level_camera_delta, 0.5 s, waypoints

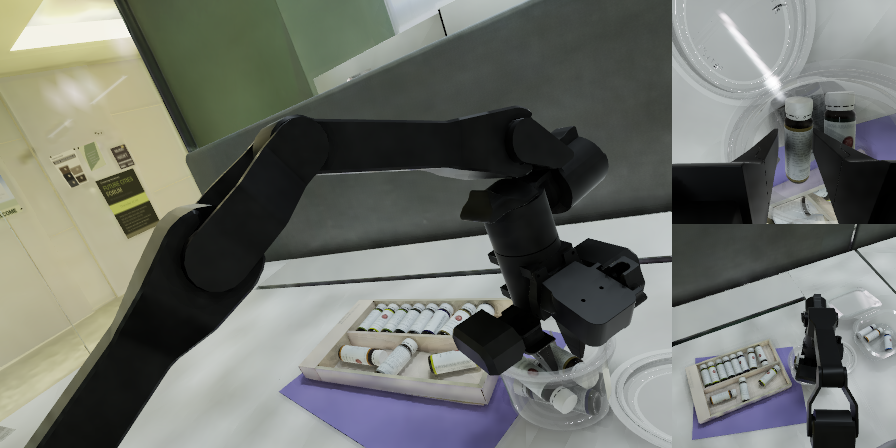R 128 317 385, 6 100 8, -95 8 -31, 29. Camera 359, -10 25 96, 93 37 0

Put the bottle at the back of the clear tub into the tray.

R501499499500500500488
